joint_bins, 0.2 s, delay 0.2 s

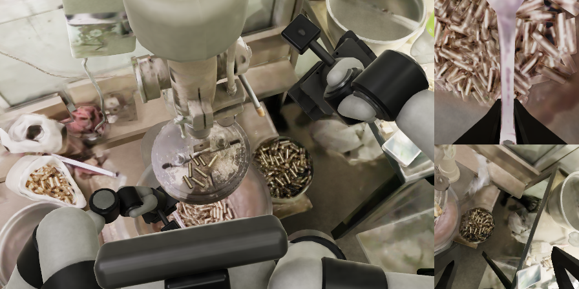R joints -113 102 -80 -141 83 64 -2, 286 -257 619, 60 -2 -80, 47 -80 37, 89. L joints 16 48 -29 -124 -74 -33 -59, 257 53 111, 3 -33 -95, -34 88 -31, 12. Camera -78 -10 1203, 42 -8 -91, -19 -98 0

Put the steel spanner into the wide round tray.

128 128 128 128 128 128 128 252 128 125 126 131 126 129 126 0
